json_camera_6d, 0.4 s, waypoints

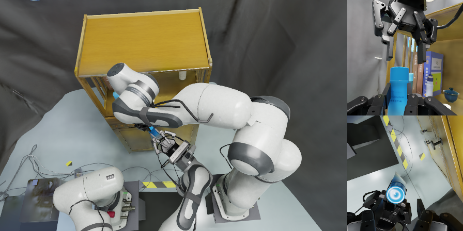R -105 41 969, 25 55 80, 36 -82 45, 58. L -94 84 1011, -73 -67 10, 67 -69 26, 29. Camera 1081, -2 -46 -89
{"right": {"position": [-0.105, 0.041, 0.969], "rotation": [-0.900, -0.170, 0.401, 0.357, -0.817, 0.453], "gripper": 0.058}, "left": {"position": [-0.094, 0.084, 1.011], "rotation": [0.104, -0.256, -0.961, 0.671, -0.695, 0.258], "gripper": 0.029}}

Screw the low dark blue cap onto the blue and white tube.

{"right": {"position": [-0.007, 0.008, 0.945], "rotation": [-0.818, -0.467, 0.337, 0.570, -0.735, 0.366], "gripper": 0.058}, "left": {"position": [-0.091, 0.070, 1.027], "rotation": [0.086, -0.331, -0.940, 0.700, -0.651, 0.294], "gripper": 0.000}}
